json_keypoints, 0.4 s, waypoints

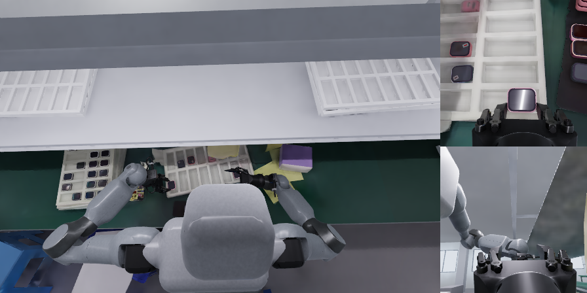R 299 -49 280, 0 89 45, 100 0 1, 63. L 318 262 72, 6 -35 -93, -98 -17 0, 50. Camera 6 -33 1343, 39 1 -92, -2 -100 -2
{"right": {"points": [299.8, -156.5, 226.4, 257.8, -49.4, 280.2, 341.1, -49.3, 280.7]}, "left": {"points": [311.0, 304.2, 183.9, 283.9, 255.6, 72.0, 352.6, 267.7, 71.8]}}

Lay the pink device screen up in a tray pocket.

{"right": {"points": [300.4, -157.3, 228.0, 257.7, -49.7, 280.5, 341.6, -49.3, 280.9]}, "left": {"points": [313.8, 299.2, 179.0, 291.9, 254.5, 66.1, 348.5, 264.7, 65.7]}}
